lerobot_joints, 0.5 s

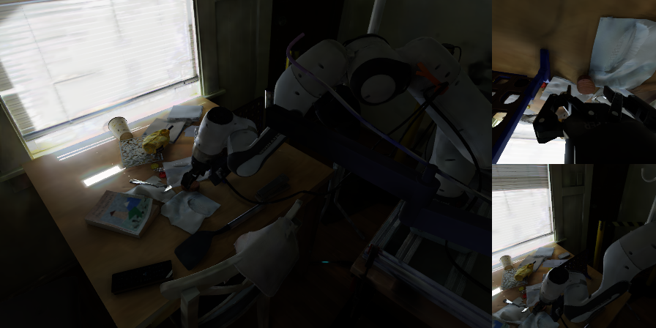R joints 38 49 -6 -91 -20 160 43, 657 419 50, 39 6 -92, -18 98 -1, 79. Camera -19 880 784, 52 -57 -63, -73 -68 1
{"j1.pos": 38.2, "j2.pos": 49.0, "j3.pos": -6.1, "j4.pos": -91.0, "j5.pos": -19.6, "j6.pos": 160.4, "j7.pos": 42.6, "grip.pos": 90}

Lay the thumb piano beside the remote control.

{"j1.pos": 36.9, "j2.pos": 54.0, "j3.pos": -5.4, "j4.pos": -85.9, "j5.pos": -19.2, "j6.pos": 161.0, "j7.pos": 42.0, "grip.pos": 89}
